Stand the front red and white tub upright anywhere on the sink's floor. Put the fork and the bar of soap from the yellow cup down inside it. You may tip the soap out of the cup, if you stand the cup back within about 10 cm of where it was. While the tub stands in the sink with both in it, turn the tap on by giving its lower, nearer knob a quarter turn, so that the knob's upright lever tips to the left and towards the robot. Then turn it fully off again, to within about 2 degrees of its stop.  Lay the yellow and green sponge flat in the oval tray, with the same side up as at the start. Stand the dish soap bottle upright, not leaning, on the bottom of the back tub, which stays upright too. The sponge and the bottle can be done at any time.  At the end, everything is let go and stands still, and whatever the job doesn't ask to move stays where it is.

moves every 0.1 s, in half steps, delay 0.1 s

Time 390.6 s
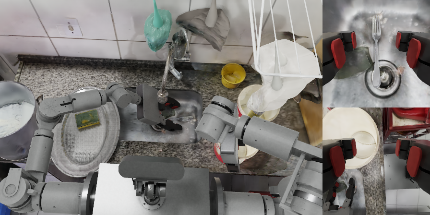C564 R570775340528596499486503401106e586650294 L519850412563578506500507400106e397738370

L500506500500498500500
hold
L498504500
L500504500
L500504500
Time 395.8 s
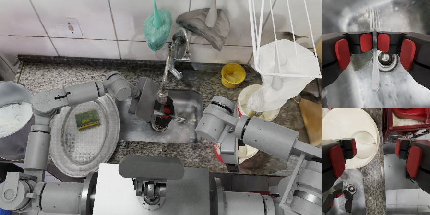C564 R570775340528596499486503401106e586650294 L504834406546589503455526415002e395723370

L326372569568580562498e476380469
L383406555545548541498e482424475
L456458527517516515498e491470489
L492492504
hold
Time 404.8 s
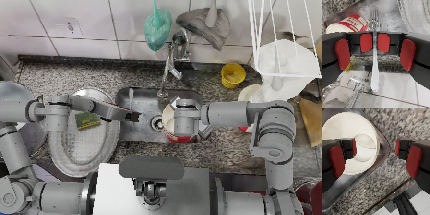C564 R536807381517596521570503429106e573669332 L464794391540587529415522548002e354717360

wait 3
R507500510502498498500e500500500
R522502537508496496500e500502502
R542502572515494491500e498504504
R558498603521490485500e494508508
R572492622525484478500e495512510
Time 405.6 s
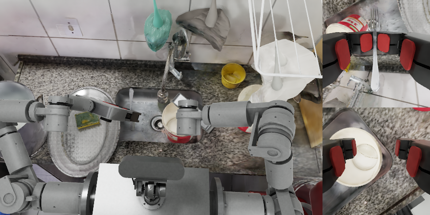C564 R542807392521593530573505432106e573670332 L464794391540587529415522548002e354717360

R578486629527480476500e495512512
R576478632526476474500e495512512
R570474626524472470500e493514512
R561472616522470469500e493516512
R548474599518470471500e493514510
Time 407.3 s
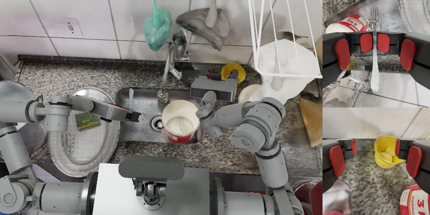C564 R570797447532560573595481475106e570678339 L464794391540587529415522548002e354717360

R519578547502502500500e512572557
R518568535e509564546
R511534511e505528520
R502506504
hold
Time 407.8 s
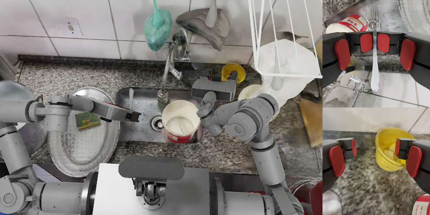C564 R573810454532560573595480474106e572689348 L464794391540587529415522548002e354717360

hold
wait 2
R500500500500500500460
R500500500500500500460
R500500500500500500460
R500500500500500500460
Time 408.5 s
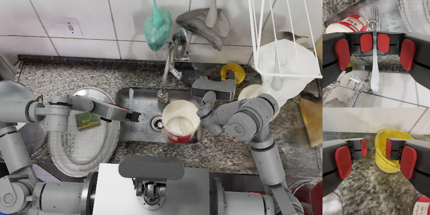C564 R573810454532559574595480474037e572689348 L464794391540587529415522548002e354717360

R500500500500500500494
R500502500500500500493
hold
hold
hold
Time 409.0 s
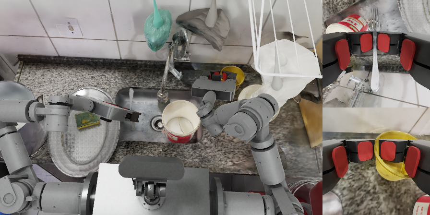C564 R573810454532559574595480474001e572689348 L464794391540587529415522548002e354717360

hold
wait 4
R500498500500502502499e502498500
R500492500504506508499e502498500
R500484500511512513499e500498500
R498478500515518519499e498500500
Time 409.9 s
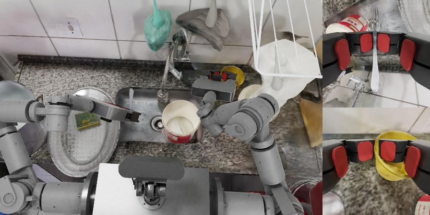C564 R574809454533559574594485470001e572689348 L464794391540587529415522548002e354717360

R496472500517522523499e498500500
R496466500522524527499e498500500
R498462500524526531499e498500500
R496458500526526530499e498500500
R496458498526526532499e496502500
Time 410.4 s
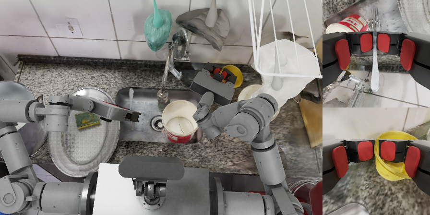C564 R573800454536552577585515450001e571689347 L464794391540587529415522548002e354717360

R496460498526524532499e498500500
R494460498524522531499e498500500
R496464498522520527499e498500500
R498470498519516523499e498500500
R498478498515510517499e500498500
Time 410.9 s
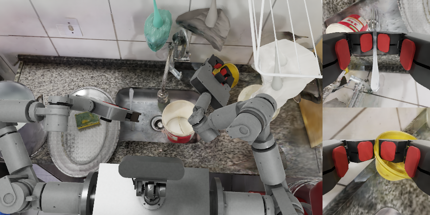C564 R571790454538545581565549442001e571689348 L464794391540587529415522548002e354717360

R498486498509506509499e502498500
R498494498e502498500
hold
hold
hold
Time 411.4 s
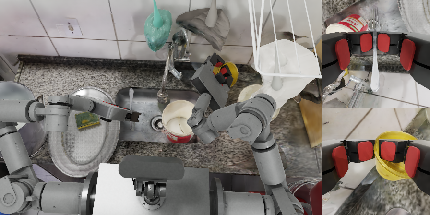C564 R571788453539543582560556443001e571689348 L464794391540587529415522548002e354717360

hold
R502502498500502504499e504498500
R500506494503504510499e502502502
R495512490505508516499e500506504
R493514484507512522499e496510504
R495518480510516527499e494510504
R493520478512518531499e494512506
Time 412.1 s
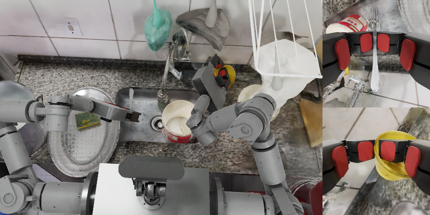C564 R570790451539544581546567442001e571690348 L464794391540587529415522548002e354717360

R492522474514520535499e494514506
R492524472514522537499e494514506
R492522474514522535499e494514506
R492520474514522535499e494514506
R492520474514520533499e496512504
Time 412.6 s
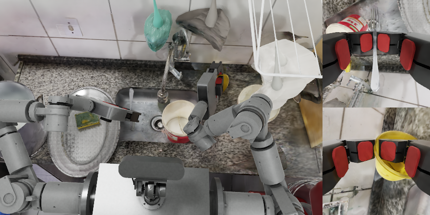C564 R568795444539546579509584446001e570693350 L464794391540587529415522548002e354717360

R495516478512516527499e496510504
R495512482509514523499e498508504
R495510486507512518499e498506502
R498506492503506510499e498504502
Re500500500
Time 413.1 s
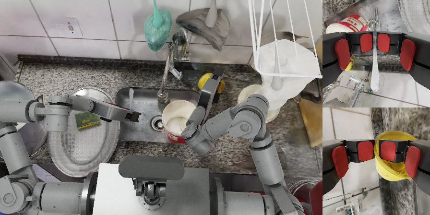C564 R567799440540548578483588455001e569696351 L464794391540587529415522548002e354717360

hold
hold
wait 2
R502502500502502502499e496502500
R504502498504506508499e496502500
R506504496507510516499e500500500
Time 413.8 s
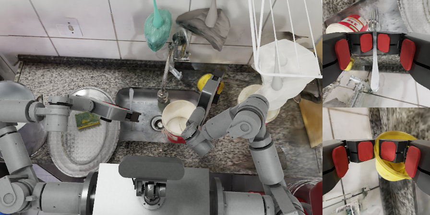C564 R567800439539549578480587456001e569696351 L464794391540587529415522548002e354717360

R510508493511512521499e498498498
R511508491514516525499e498498498
R513508489516518529499e498498498
R515508489516520533499e498498498
R515510489516520533499e500498498
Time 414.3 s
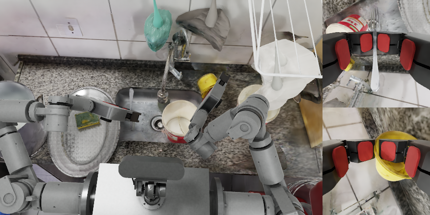C564 R569802437539549578455584470001e569695350 L464794391539587529415522548002e354717360

R515510491516520531499e498500498
R515508491514518527499e496500498
R513506491511514523499e498500498
R510504493509510517499e498500500
R506504496507506510499e496502500
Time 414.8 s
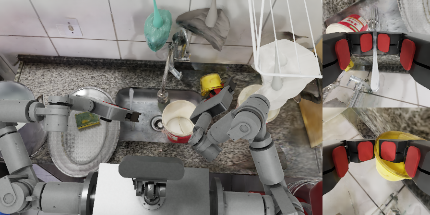C564 R573804434539549578431572489001e569695350 L464794391539587529415522548002e354717360

Re496502500
hold
hold
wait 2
R500498502500500498499e500498500
R498496506498496494499e500498498
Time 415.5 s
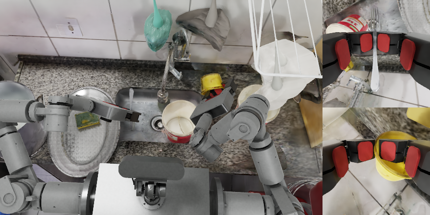C564 R574804434539548578429570492001e568694350 L464794391539587529415522548002e354717360

R497492510495490488499e502494498
R493488514493486482499e502494498
R493484518493484476499e502492496
R491482521490480473499e500492496
R489478523490476469499e502488494
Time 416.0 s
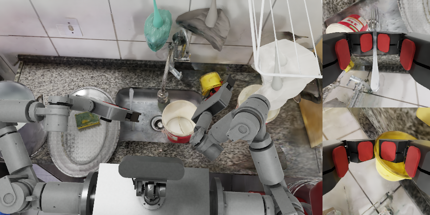C564 R572801437537547580443580480001e568693349 L464794391539587529415522548002e354717360

R489474525490474465499e502488494
R490474527490474461499e502488494
R488472529489472459499e502488494
R488472527489472457499e504486492
R486470527489472457499e504486492
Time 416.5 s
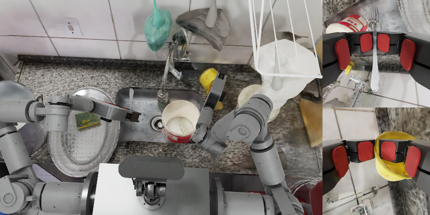C564 R569795444533542584482590462001e569690347 L464794391539587529415522548002e354717360

R487470525489472457499e504484492
R487470525489474457499e504484492
R489472523491476456499e502488492
R489474521493476458499e502490492
R489476519494478462499e502488492
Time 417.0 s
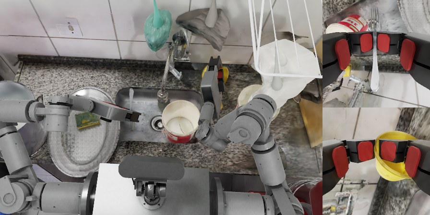C564 R566787450528538588529584454001e569687345 L464794391539587529415522548002e354717360

R491478517494482466499e504488492
R493480514494484470499e504490494
R495484510497488476499e502492496
R496488508497492482499e500496498
R498494504497494490499e502496498
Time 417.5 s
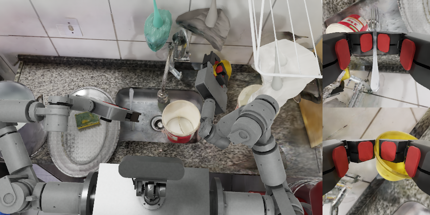C564 R564782454524536590557570457001e570684344 L464794391539587529415522548002e354717360

Re500498500
hold
hold
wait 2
R500502502500500498499e496502500
R502508502498498492499e496504502
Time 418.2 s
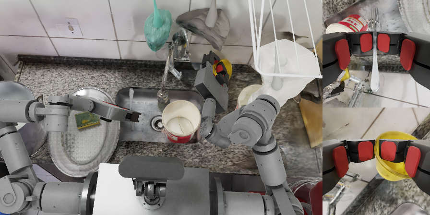C564 R564782454524535590560568458001e570684344 L464794391539587529415522548002e354717360

R506516502493496486499e500504504
R510524501489496481499e502506504
R510532501484494475499e502508506
R512538501482492473499e502508506
R514542501480490471499e502508506
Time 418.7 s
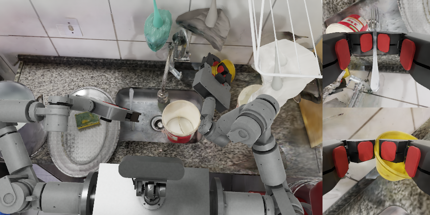C564 R566787455526539588573552455001e570685345 L464794391539587529415522548002e354717360

R514544501480488467499e502510508
R512544501480486467499e502512508
R512544501478484467499e502510508
R512544499478484467499e504510508
R510542499478484469499e502512508
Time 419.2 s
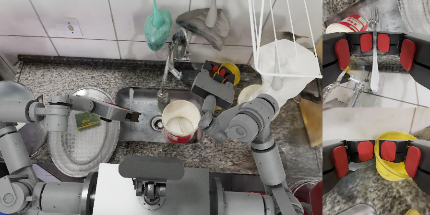C564 R569799455528548583589518459001e571688346 L464794391539587529415522548002e354717360

R508540500480484473499e502510506
R506536500482486475499e500510506
R506530500485486479499e500510506
R504524500487488483499e502506504
R502518500491492487499e500506504
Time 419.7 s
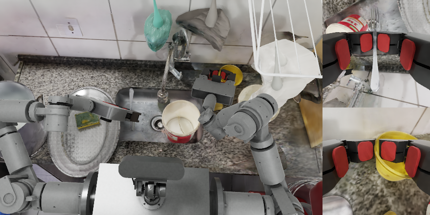C564 R571808455529555578595490471001e572690348 L464794391539587529415522548002e354717360

R502510500496496494499e500504502
Re500500500
hold
hold
hold
